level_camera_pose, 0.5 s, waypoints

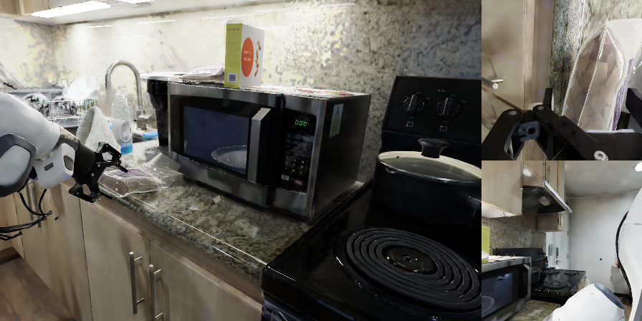R -307 302 730, 39 67 64, 34 -75 57, 75. Camera 336, 1 29 96, 100 -5 0
R423576433539567564534425557075

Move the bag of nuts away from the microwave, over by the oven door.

R423576433539567564535426557019
